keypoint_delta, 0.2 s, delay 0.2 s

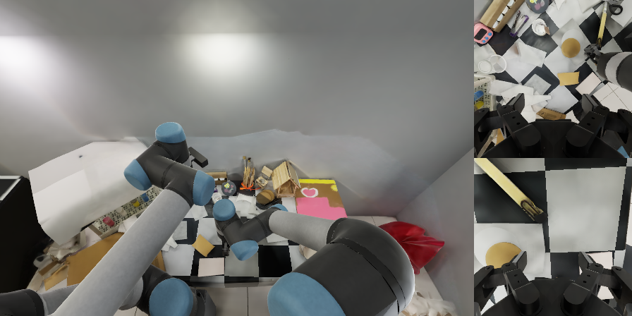R -53 913 345, 0 100 0, -6 0 -100, 78. L -190 661 433, 0 100 -3, 72 -3 -69, 85. Camera 962, -1 74 68, 100 1 0

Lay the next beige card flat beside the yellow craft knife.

R621497576518501501482499497
